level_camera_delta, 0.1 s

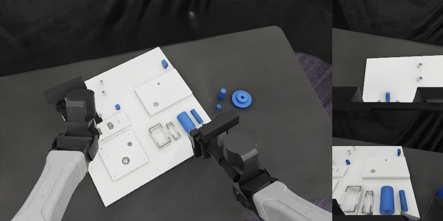R 91 718 265, -48 38 80, 86 0 51, 48. L -231 717 317, -37 57 73, 89 0 46, 26. Camera 780, 1 91 42, 100 -1 0

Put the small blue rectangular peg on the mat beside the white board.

R500500500500500500499 L498503504500500500499
